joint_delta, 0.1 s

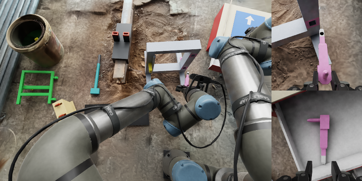R joints -100 -104 -103 -59 90 26, 541 -481 142, 8 -4 -100, -59 -81 -2, 35. L joints -140 -114 -106 -28 110 -34, 395 -278 107, 51 -6 -86, -20 -98 -5, 23. Camera 159 -57 831, 27 6 -96, 8 -100 -4

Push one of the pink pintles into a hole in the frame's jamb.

R500493500504487498500 L449429536511615302477
